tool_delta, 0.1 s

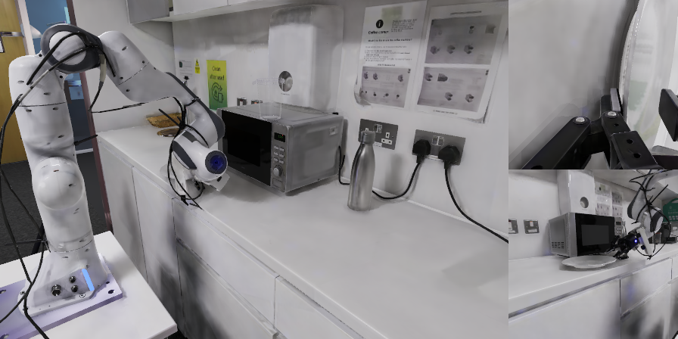R -233 453 1165, -36 44 82, -16 -90 41, 36. Camera 483, 0 35 94, 100 0 0

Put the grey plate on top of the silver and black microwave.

R499495505500501498501
